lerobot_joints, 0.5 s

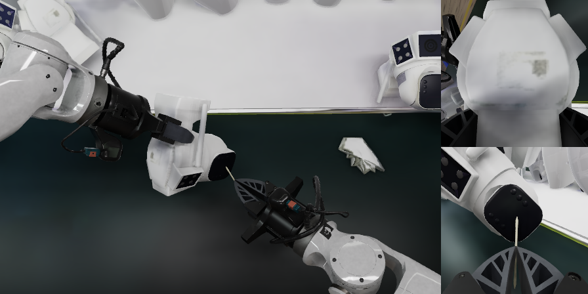R joints -106 -34 49 -121 33 3 -6, 305 -36 97, 62 68 -39, 72 -69 -8, 2. L joints 8 -33 14 -97 65 -50 11, 381 74 173, -7 -69 -72, 42 63 -65, 65. Camera 144 1 836, 31 0 -95, 0 -100 0
{"right_j1.pos": -105.7, "right_j2.pos": -34.3, "right_j3.pos": 48.8, "right_j4.pos": -121.2, "right_j5.pos": 32.7, "right_j6.pos": 3.2, "right_j7.pos": -5.7, "right_grip.pos": 2, "left_j1.pos": 7.5, "left_j2.pos": -33.1, "left_j3.pos": 13.7, "left_j4.pos": -97.4, "left_j5.pos": 64.9, "left_j6.pos": -50.0, "left_j7.pos": 10.8, "left_grip.pos": 73}

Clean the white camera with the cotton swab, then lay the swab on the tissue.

{"right_j1.pos": -105.9, "right_j2.pos": -34.5, "right_j3.pos": 48.5, "right_j4.pos": -123.2, "right_j5.pos": 32.5, "right_j6.pos": 4.8, "right_j7.pos": -7.0, "right_grip.pos": 0, "left_j1.pos": 7.5, "left_j2.pos": -33.1, "left_j3.pos": 13.7, "left_j4.pos": -97.4, "left_j5.pos": 64.9, "left_j6.pos": -50.0, "left_j7.pos": 10.8, "left_grip.pos": 28}
